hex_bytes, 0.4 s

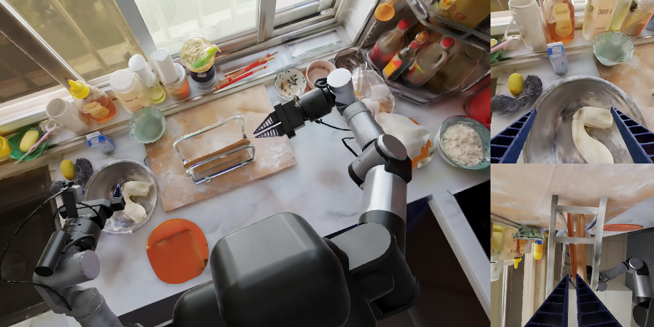R 38 924 325, -86 38 -34, 40 7 -92, 12. L -424 901 147, -10 60 79, 99 -2 15, 103. Camera 1065, 0 97 24, 100 0 0

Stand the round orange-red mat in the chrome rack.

7A78587168008008005A0800800800800800800000
